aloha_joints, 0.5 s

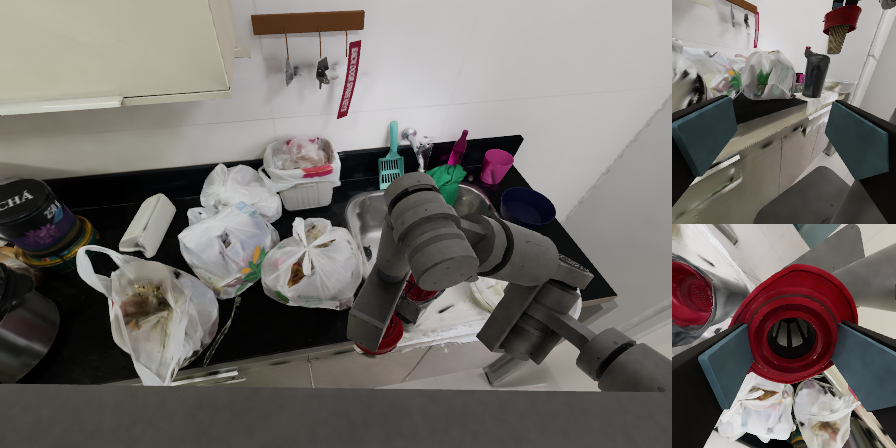R joints 157 -111 24 92 66 -121 39, 288 -74 515, 1 0 -100, -89 46 -1, 58. L joints -36 -82 124 -73 6 -66 20, 116 227 316, 84 -54 0, -54 -84 0, 72. Torso joints 206. Base. Camera 70 -1 1014, 64 -1 -77, 1 -100 1
[-0.630, -1.436, 2.163, -1.266, 0.100, -1.155, 0.354, 0.88, 2.745, -1.929, 0.414, 1.612, 1.154, -2.107, 0.684, 0.71, 0.206, 0.000, 0.000, 0.000]

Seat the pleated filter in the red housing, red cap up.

[-0.517, -1.407, 1.995, -1.270, -0.073, -1.293, 0.300, 0.88, 2.877, -1.804, 0.593, 1.470, 1.180, -2.166, -0.046, 0.57, 0.206, 0.000, 0.000, 0.001]
